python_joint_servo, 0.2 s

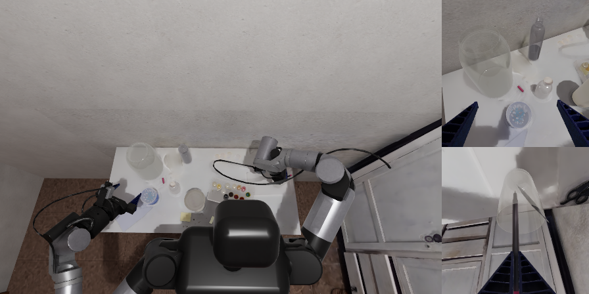R joints -114 -55 112 -103 81 -86 77, 345 -282 162, -8 -45 -89, 98 -17 0, 8. L joints 65 51 70 -129 125 53 136, 245 418 291, 75 -31 -58, -38 -93 0, 103. Camera 47 31 1208, 40 1 -92, 1 -100 0
right.servo_j([-1.990, -0.959, 1.950, -1.797, 1.418, -1.493, 1.341])
right.gripper.move(0.008)
left.servo_j([1.133, 0.884, 1.217, -2.259, 2.184, 0.923, 2.367])
left.gripper.move(0.103)

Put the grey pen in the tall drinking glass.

right.servo_j([-1.963, -0.937, 1.959, -1.784, 1.437, -1.468, 1.355])
right.gripper.move(0.000)
